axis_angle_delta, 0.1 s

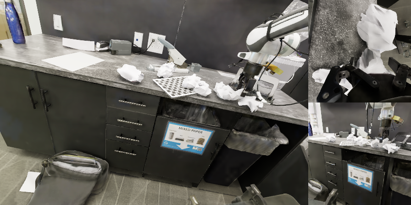R 635 -274 59, -3 0 -100, -91 42 3, 88. Camera 32 367 358, 82 -24 -52, -18 -97 18

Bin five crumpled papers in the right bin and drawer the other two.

position: -0.1 -0.4 -0.2; rotation: -0.95 -0.24 -0.20 2.6; gripper: 4.8
